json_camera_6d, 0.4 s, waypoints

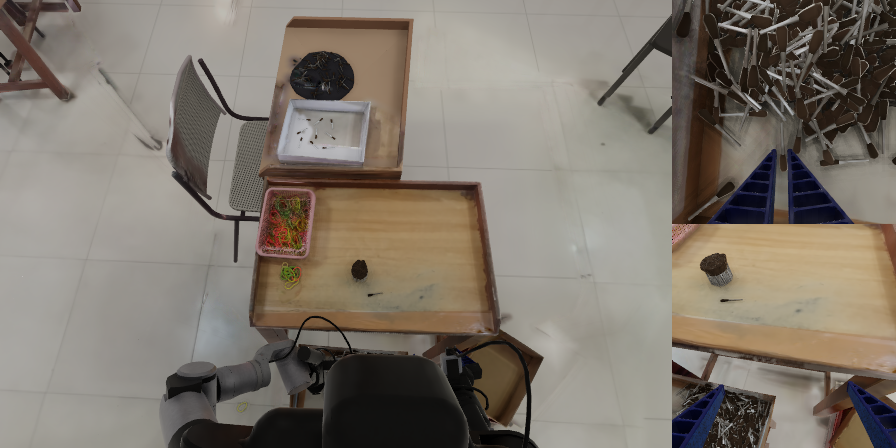R 251 328 1080, -13 -48 87, 99 -15 7, 103. L -33 460 1313, 33 38 86, 6 90 -42, 12. Camera 1221, 0 -42 -91
{"right": {"position": [0.251, 0.328, 1.080], "rotation": [-0.095, -0.866, -0.491, 0.987, -0.147, 0.069], "gripper": 0.103}, "left": {"position": [-0.033, 0.460, 1.313], "rotation": [0.940, -0.196, -0.277, 0.064, 0.904, -0.423], "gripper": 0.012}}

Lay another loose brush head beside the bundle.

{"right": {"position": [0.251, 0.328, 1.080], "rotation": [-0.095, -0.866, -0.491, 0.987, -0.147, 0.069], "gripper": 0.103}, "left": {"position": [-0.032, 0.463, 1.317], "rotation": [0.941, -0.196, -0.275, 0.064, 0.903, -0.425], "gripper": 0.013}}
